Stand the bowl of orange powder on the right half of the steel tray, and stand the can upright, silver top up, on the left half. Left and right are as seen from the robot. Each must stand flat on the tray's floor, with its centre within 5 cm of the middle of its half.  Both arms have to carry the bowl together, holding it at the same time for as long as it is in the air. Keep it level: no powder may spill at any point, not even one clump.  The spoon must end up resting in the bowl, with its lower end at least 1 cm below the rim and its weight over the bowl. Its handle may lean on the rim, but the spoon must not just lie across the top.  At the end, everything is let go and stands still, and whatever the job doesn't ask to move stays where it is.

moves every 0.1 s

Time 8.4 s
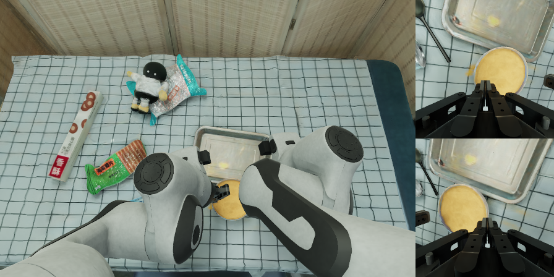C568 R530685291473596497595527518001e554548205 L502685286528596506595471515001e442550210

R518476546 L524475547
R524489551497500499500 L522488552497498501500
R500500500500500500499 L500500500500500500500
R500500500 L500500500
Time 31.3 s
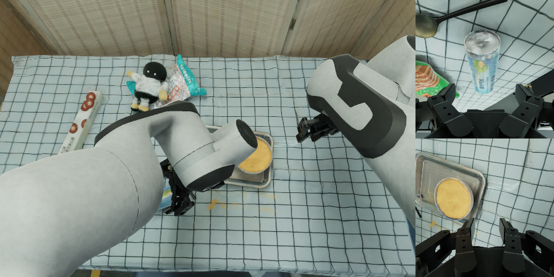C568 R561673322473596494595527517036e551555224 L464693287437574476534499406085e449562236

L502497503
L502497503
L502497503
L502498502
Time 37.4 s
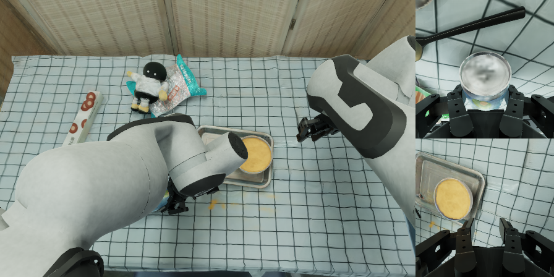C568 R561673322473596495595527517036e551555224 L461707287437574477534500406050e450567243

L503449502501501491490
L506435504502502482490
L512429511504504473490
L515430516506506466490
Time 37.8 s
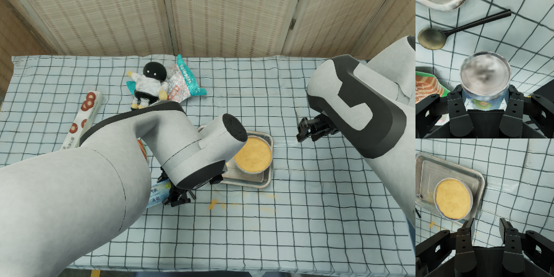C568 R561673322473596495595527517036e551555224 L466693291449583479532496405050e446560234

L520447520507507463490
L523463522508507462490
L527481523508508461490
L530493525507508461490
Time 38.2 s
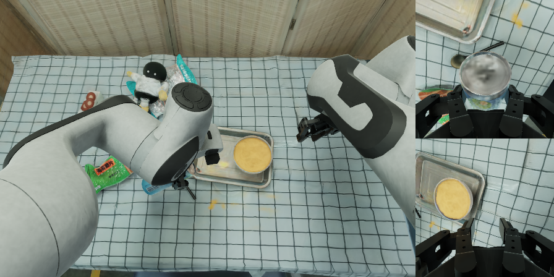C568 R561673322473596495595527517036e551555224 L474682299479597487525492404050e440553221

L530498527507507462490
L531499530508507463490
L532498533509506463490
L533499535509506463490
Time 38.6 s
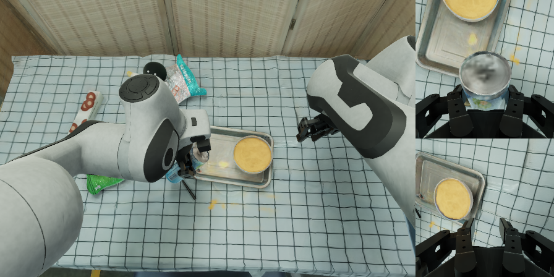C568 R561673322473596495595527517036e551555224 L485681307518598492515489402050e438552222

L533500537509506463490
L533500541510506463490
L531499542510505464490
L528499542510505464490
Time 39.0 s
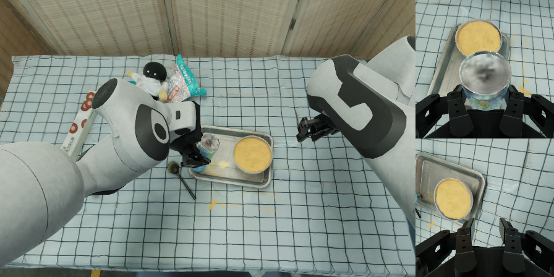C568 R561673322473596495595527517036e551555224 L497681316557582497504494400050e435556230

L520499534507504471490
L513498526506503478490
L506497519504501486490
L503495513503500492490
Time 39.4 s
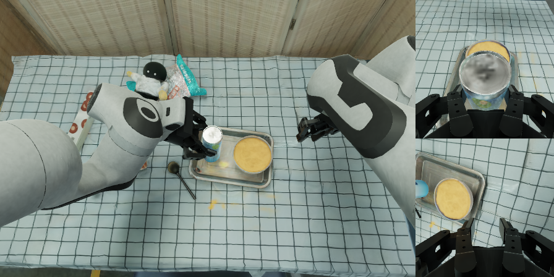C568 R561673322473596495595527517036e551555224 L501682322572569498500497400050e431561239

L501494509503500495490
L500493507502499497490
L498494506502499497490
L497495505502499498490
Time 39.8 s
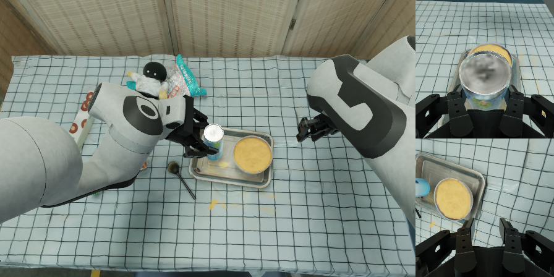C568 R561673322473596495595527517036e551555224 L502681323573568498499498400050e430561240

L496496504
L497497502
L499498501
hold
